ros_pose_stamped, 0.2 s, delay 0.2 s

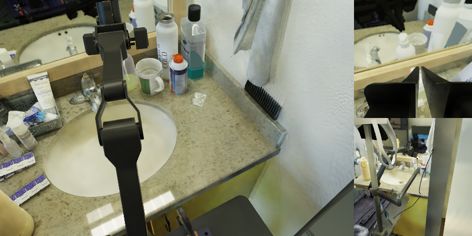R 636 -201 199, 80 -26 -53, -31 -95 1, 4. Camera -125 -12 725, 56 -30 -77, -48 -88 -1
pose: {position: {x: 0.6355, y: -0.2010, z: 0.1988}, orientation: {x: 0.865, y: -0.134, z: 0.477, w: 0.077}}
gripper: {position: 0.0037}

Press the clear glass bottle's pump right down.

pose: {position: {x: 0.6342, y: -0.2012, z: 0.1783}, orientation: {x: 0.865, y: -0.134, z: 0.477, w: 0.077}}
gripper: {position: 0.0000}
